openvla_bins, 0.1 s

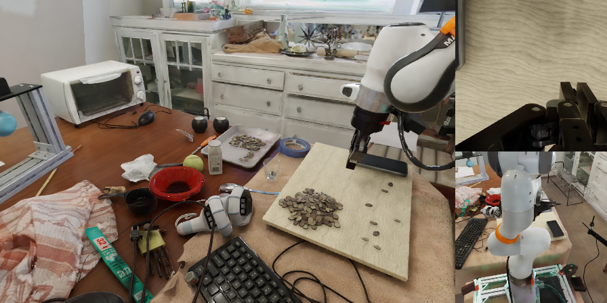R 334 32 723, -5 83 56, -39 50 -77, 9. Camera 501, 0 -86 -51

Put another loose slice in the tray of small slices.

118 125 133 129 128 129 0
